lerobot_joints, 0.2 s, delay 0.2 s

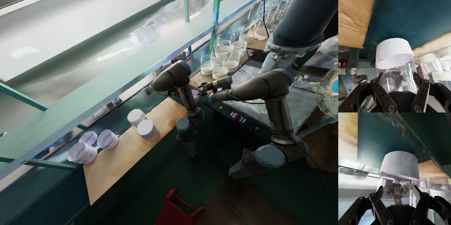R joints -42 -132 -96 8 138 139, 448 325 144, -22 86 -46, -94 -31 -14, 88. L joints -22 -106 -109 -111 51 -14, 402 461 143, 35 -82 -45, 94 32 15, 88. Camera -327 -4 966, 41 47 -79, 48 -84 -25
{"right_j1.pos": -41.6, "right_j2.pos": -132.1, "right_j3.pos": -96.1, "right_j4.pos": 8.1, "right_j5.pos": 138.0, "right_j6.pos": 138.8, "right_grip.pos": 100, "left_j1.pos": -21.9, "left_j2.pos": -105.9, "left_j3.pos": -109.0, "left_j4.pos": -110.9, "left_j5.pos": 51.1, "left_j6.pos": -14.2, "left_grip.pos": 100}

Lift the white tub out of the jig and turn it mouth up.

{"right_j1.pos": -42.1, "right_j2.pos": -133.2, "right_j3.pos": -93.7, "right_j4.pos": 2.6, "right_j5.pos": 140.4, "right_j6.pos": 137.5, "right_grip.pos": 100, "left_j1.pos": -22.1, "left_j2.pos": -106.3, "left_j3.pos": -109.8, "left_j4.pos": -109.5, "left_j5.pos": 51.7, "left_j6.pos": -18.7, "left_grip.pos": 100}
